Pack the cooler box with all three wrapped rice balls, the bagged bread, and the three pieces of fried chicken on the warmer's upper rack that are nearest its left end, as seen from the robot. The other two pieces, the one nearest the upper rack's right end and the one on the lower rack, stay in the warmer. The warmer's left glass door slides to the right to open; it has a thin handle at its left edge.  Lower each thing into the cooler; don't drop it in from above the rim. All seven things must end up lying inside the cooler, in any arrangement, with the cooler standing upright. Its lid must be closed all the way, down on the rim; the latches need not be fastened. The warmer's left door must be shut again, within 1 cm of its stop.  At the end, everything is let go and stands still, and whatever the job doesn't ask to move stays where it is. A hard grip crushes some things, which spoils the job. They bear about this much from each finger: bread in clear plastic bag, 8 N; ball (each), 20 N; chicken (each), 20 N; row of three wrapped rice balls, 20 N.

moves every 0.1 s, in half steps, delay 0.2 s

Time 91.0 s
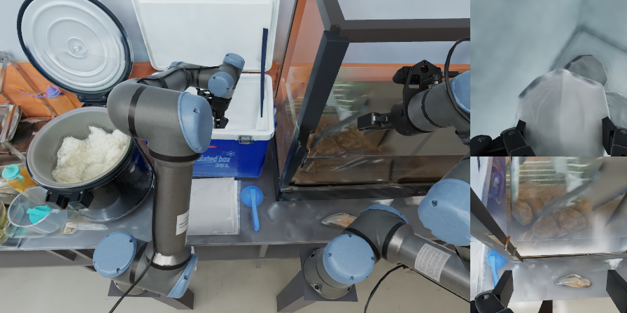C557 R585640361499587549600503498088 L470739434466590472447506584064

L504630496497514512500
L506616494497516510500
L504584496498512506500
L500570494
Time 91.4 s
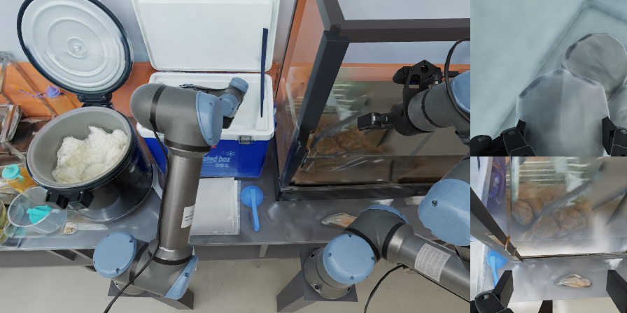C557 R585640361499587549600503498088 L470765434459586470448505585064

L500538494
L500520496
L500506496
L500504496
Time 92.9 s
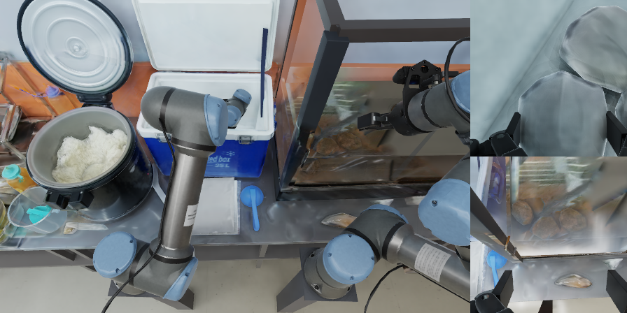C557 R585640361499587549600503498088 L470776434456585471451505587078

L502450504500496498500
L496408506499490490500
L489384507497484482500
L482358505496502476500
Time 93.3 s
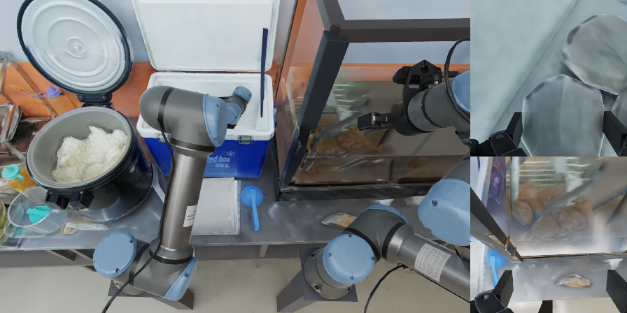C557 R585640361499587549600503498088 L470773434457585470451505587078

L484350501496526474500
L488342499500552474500
L492344497502558476500
L492346495508556473500
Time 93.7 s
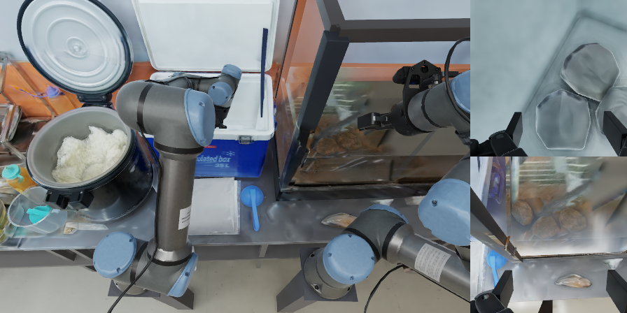C557 R585640361499587549600503498088 L468746434468590470457514589078

L488346495510548471500
L485356493512542469500
L485364493512540469500
L489388491510534473500
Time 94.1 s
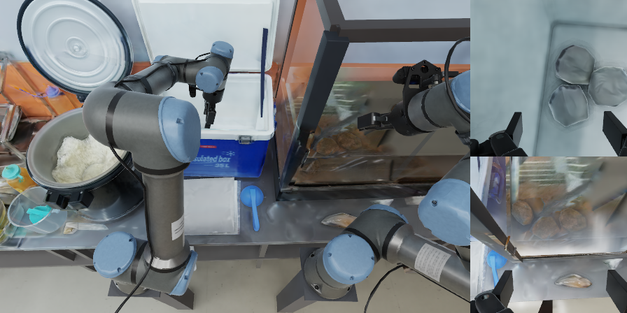C557 R585640361499587549600503498088 L467719434476596484492515599078

L489406491508530477500
L493432490505520486500
L492446495505516488500
L496470498502506494500
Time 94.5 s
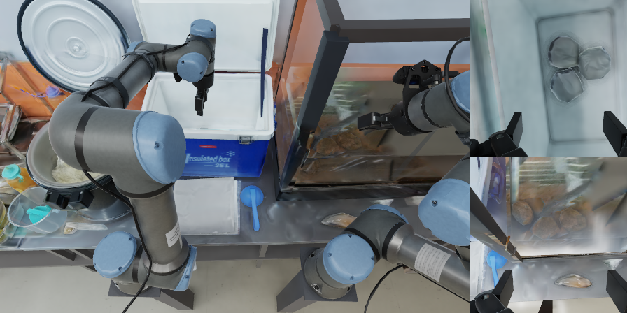C557 R585640361499587549600503498088 L465699432490599493515508599078

L496486500
hold
hold
hold
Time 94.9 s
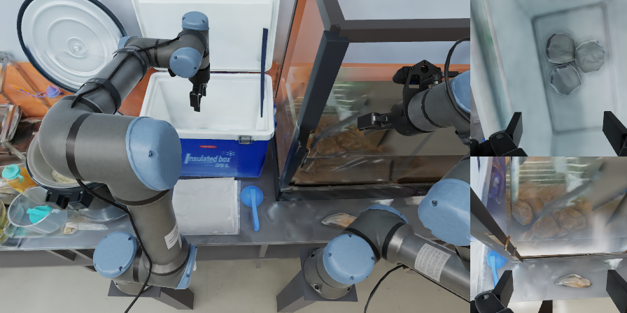C557 R585640361499587549600503498088 L465694432493600495520507598078

R490520503498500500460 L487492493502510500509
R481538508496498498460 L477484488502520500509
R461576513492496497460 L458466475504538500508
R449596518492496497460 L448456470504546498500
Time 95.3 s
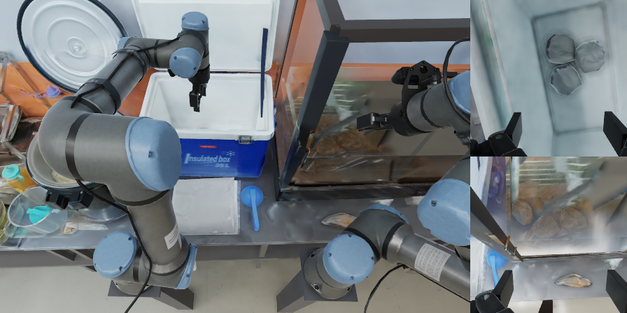C557 R584641361499588548600503498080 L464694431493600495523506597083

R435622519492496497468 L426442456506566498500
R431630521496496498477 L414434451506576498500
R431630519502498498488 L401426440506590498500
R437622517508498499500 L397424438506592498500
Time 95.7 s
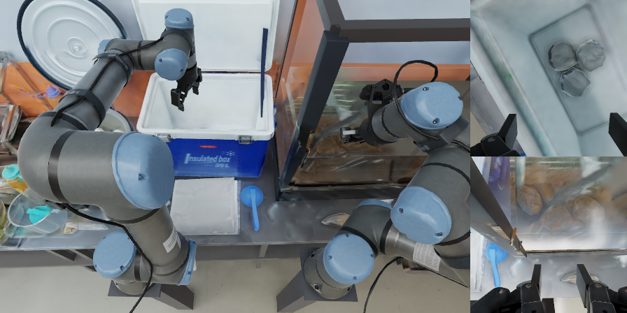C557 R575659364499590543600501500031 L453686425493600500553503585087

R445600512510500501500 L386428433506594500500
R455586512510500501500 L382432431508592501500
R467562509508500501500 L376440427508590505500
R474550506508500499500 L374444428509590507500
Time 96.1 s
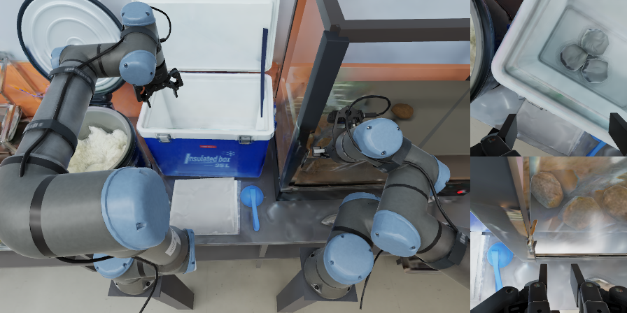C557 R564680367499588547600500501024 L434673414496600507591500542087

R486524503 L370454428509586509500
R494512500 L368458428511584511500
L372466430511580511500
L376468431511578513500
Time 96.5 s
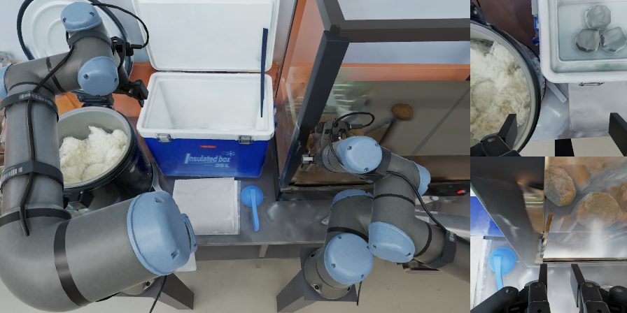C557 R560688368499586550600500501024 L411663401498599514599504488087

L389474438509568511500
L397476442509562511500
L418480454507550508500
L431482461507542508500
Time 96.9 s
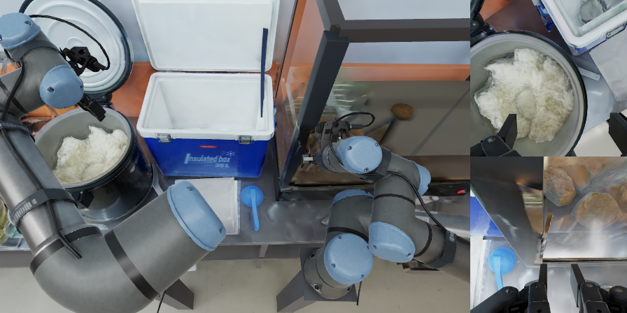C557 R560688368499586550600500501024 L390658389499598521582513445087

L450486472506530506500
L460490477504522506500
L479494488502512502500
L492494495
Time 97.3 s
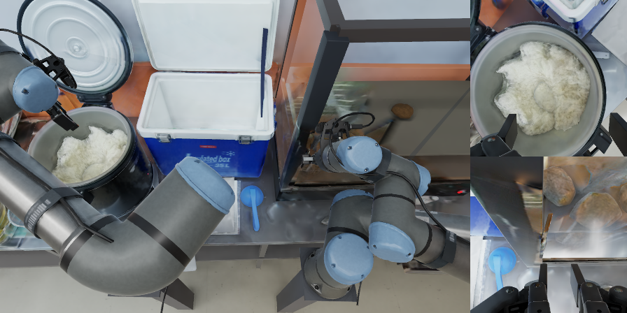C557 R560688368499586550600500501024 L378655383500597525565519427087

hold
hold
hold
hold
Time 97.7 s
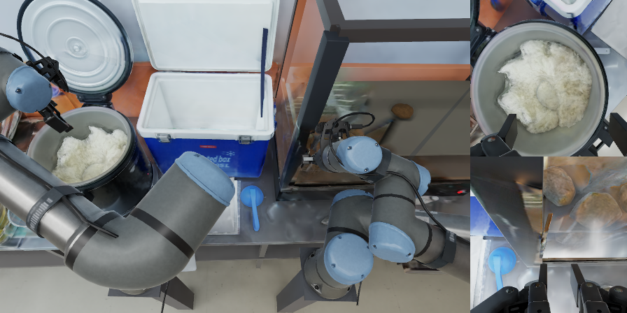C557 R560688368499586550600500501024 L376654382501597526562520424087

R485514513504500500500
R472526524508500501500
R471536534510500499500
R483532535506500500500
R504524528
R518516521
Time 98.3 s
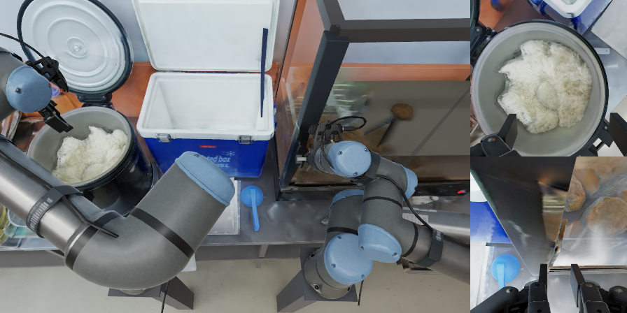C557 R556692371499584554600501501024 L376654382501597526562520424087

R543508511
R559506509
R593504509
R609504512
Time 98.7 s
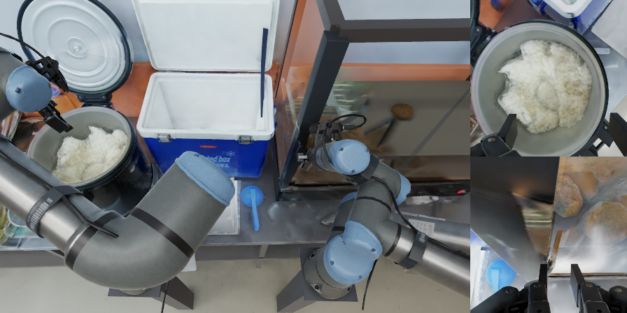C557 R560695375499584554600500501024 L376654382501597526562520424087

R627502510
R623502506
R627500504
R629502504
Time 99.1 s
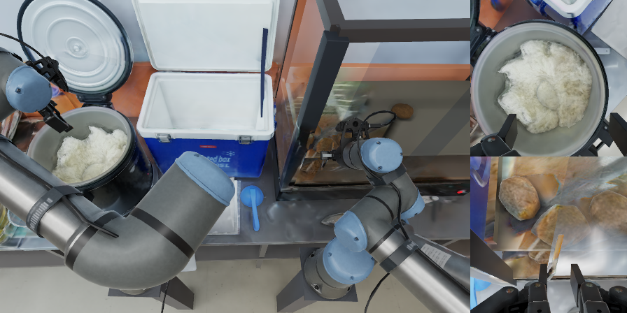C557 R579696377499584555600500501024 L376654382501597526562520424087

R633500504
R635500504
R635498504
R637498503
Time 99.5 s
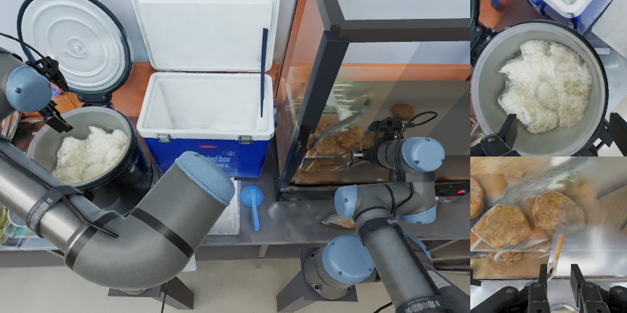C557 R602696377499584554600500501024 L376654382501597526562520424087

R625498502
R613500503
R587500503
R570500503
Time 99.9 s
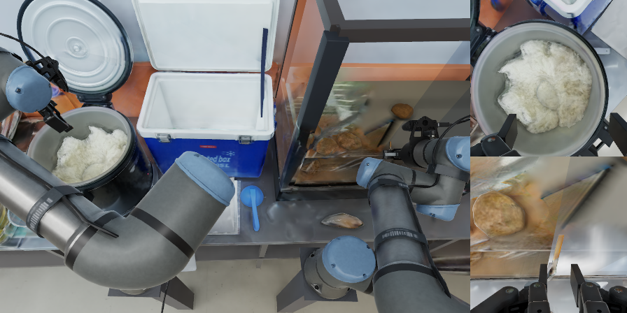C557 R625696378499584554600500501024 L376654382501597526562520424087

R546498502
R538498503
R520498502
R510498501
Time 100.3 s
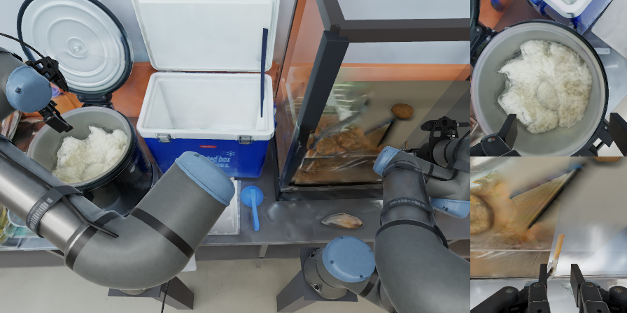C557 R637696378499584554600500501024 L376654382501597526562520424087

R495488482
R487478463
R468466454
R453460462
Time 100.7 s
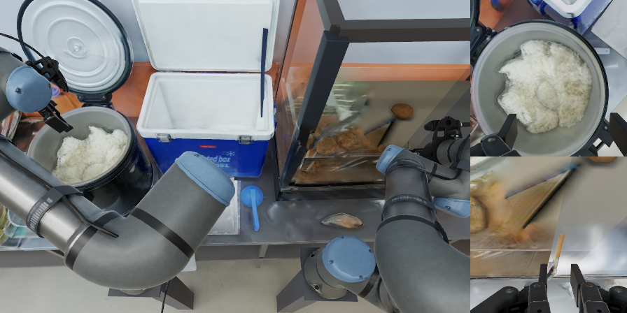C557 R638695377499584554600500501024 L376654382501597526562520424087

R452462474
R458470479
R479486490
R490494497
